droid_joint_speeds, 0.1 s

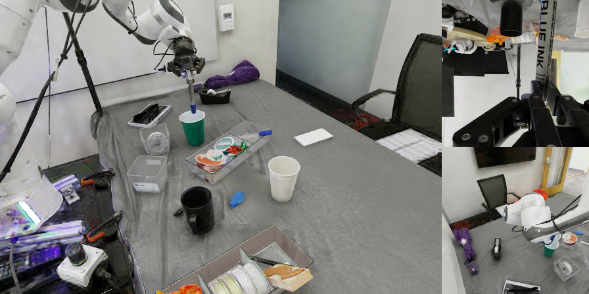R joints 29 44 6 -78 -45 65 143, 534 128 280, -24 -89 -37, 96 -26 0, 14. Camera 244 -727 617, 34 75 -57, 89 -45 -6

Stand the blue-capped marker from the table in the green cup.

[0.01, 0.15, -0.01, 0.10, 0.00, 0.03, 0.03, 1.00]
